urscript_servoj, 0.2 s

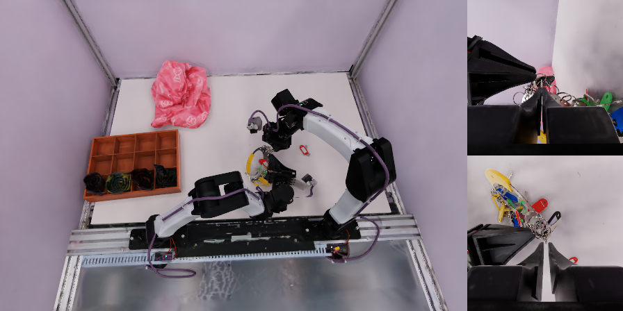R joints 27 96 77 -57 -19 -50, 286 -125 114, 6 40 -92, 99 -17 -1, 9. L joints -78 135 67 64 -67 83, 258 -116 89, 98 -20 -2, -4 -7 -100, 2. Camera -177 47 947, 47 -2 -89, -5 -100 0
servoj([0.4738, 1.6753, 1.3405, -0.9896, -0.3298, -0.8755]) # right
rq_move(228) # right
servoj([-1.3691, 2.3553, 1.1761, 1.1255, -1.1649, 1.4481]) # left
rq_move(250) # left

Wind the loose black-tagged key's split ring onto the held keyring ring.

servoj([0.4728, 1.6808, 1.3215, -0.9712, -0.3265, -0.8707]) # right
rq_move(231) # right
servoj([-1.3661, 2.3517, 1.1728, 1.1289, -1.1659, 1.4488]) # left
rq_move(255) # left
